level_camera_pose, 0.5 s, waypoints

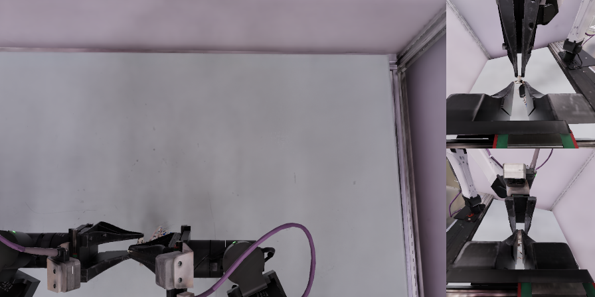R -140 728 -23, -100 0 0, 0 -24 97, 7. L -150 772 -12, 100 0 0, 0 22 -97, 24. Camera 1016, 0 98 20, 100 0 0
R465682244400500500500476597007 L463693247600500500500522403024

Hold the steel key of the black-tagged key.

R465683244400501500500478598000 L463693247600500500500522403000
